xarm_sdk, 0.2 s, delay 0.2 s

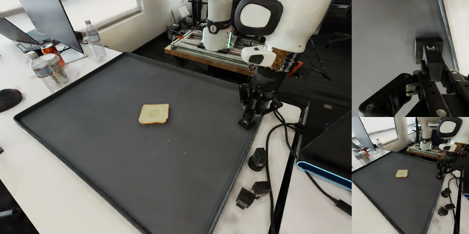R 445 329 52, 21 -7 -98, 35 94 1, 20. Camera 878 372 463, -54 -43 -73, -57 82 -6
arm.set_servo_cartesian([444.8, 329.4, 51.6, 179.5, 12.6, 159.3])
arm.set_gripper_position(196)

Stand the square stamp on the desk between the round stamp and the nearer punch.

arm.set_servo_cartesian([442.1, 328.6, 108.4, 179.9, 12.1, 159.3])
arm.set_gripper_position(4)
